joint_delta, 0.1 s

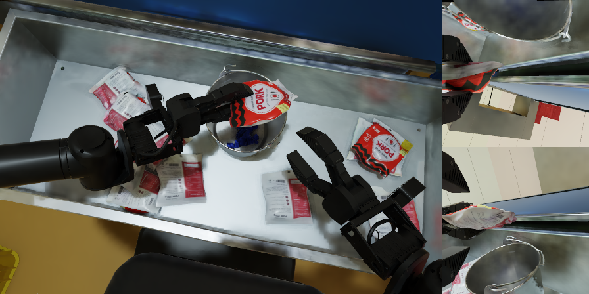R joints -38 -90 90 -149 -158 -25 22, 350 -115 372, 69 67 -26, -35 0 -94, 78. L joints -43 60 -82 -121 157 -11 -8, 441 2 335, 54 -81 -21, 35 -1 94, 35. Camera 159 3 991, 24 5 -97, 19 -98 0

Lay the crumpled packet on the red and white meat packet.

R500500500500500500501501 L500499501498501499497488
